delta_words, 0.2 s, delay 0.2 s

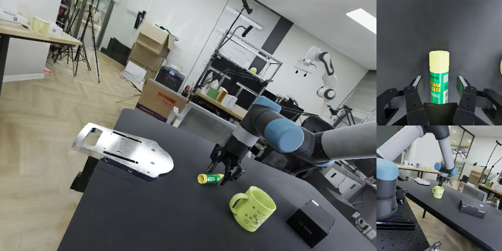R 277 306 533, -2 100 -2, 52 -1 -85, 53. Camera 339, 18 33 93, 88 -48 0

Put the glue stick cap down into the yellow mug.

R left 22 down 5 near 13 tipaway 10 tipright 16 open 1
